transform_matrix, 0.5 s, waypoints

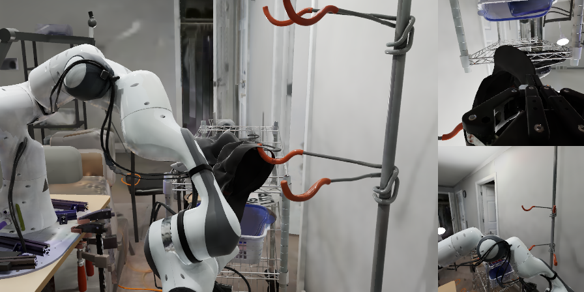R 527 -97 -39, 11 99 -3, -99 11 8, 4. Camera 575 -1095 417, -3 97 -23, 100 4 0
matrix: -0.087 -0.990 0.108 0.527 -0.025 0.110 0.994 -0.097 -0.996 0.083 -0.034 -0.039; gripper: 0.004

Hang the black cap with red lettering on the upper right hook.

matrix: -0.085 -0.991 0.105 0.525 -0.026 0.107 0.994 -0.102 -0.996 0.082 -0.035 -0.038; gripper: 0.050
